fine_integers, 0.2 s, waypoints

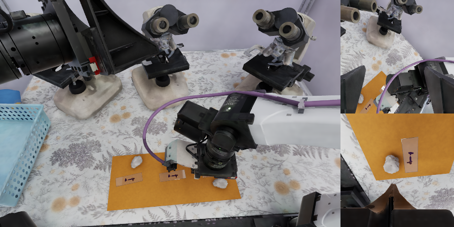R 136 -136 70, 2 5 -100, 99 -10 2, 0. L 217 42 398, 59 -80 -10, -67 -56 49, 87. Camera -47 -2 571, 61 -2 -79, -5 -100 -1
13647,-13556,6983,-23109,-20942,-763,0,21678,4158,39770,17978,-3854,12461,8733

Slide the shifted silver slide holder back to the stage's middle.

17895,-14598,8161,-24352,-21017,-2435,0,21680,4159,39797,17970,-3856,12469,8740
